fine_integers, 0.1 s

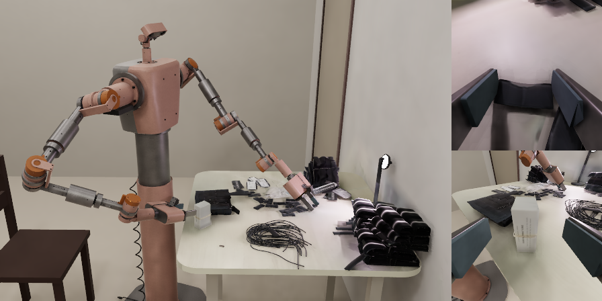R 321 -306 108, 41 88 -26, 91 -42 2, 72. L 775 88 16, 72 -17 -67, -23 -97 0, 54. Camera 990 -1676 917, -32 88 -34, 94 34 0
32100,-30564,10842,-17477,-11353,-13527,7228,77490,8850,1645,27671,-3201,12349,5358

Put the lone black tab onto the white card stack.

32091,-30558,10832,-17469,-11363,-13548,7113,77455,8818,2527,27680,-3239,12347,5120
